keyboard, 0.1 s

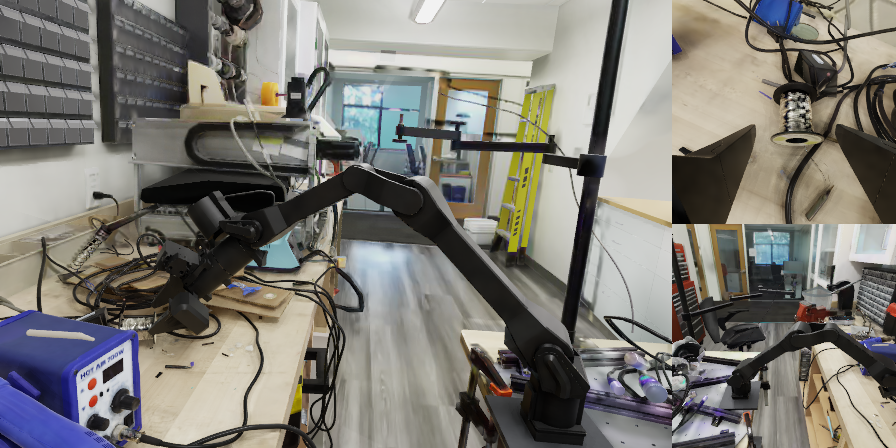R -281 328 709, -75 66 -11, -31 -20 93, 71. Camera 381, 1 21 98, 100 -6 0

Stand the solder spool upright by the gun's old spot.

> a1 f3
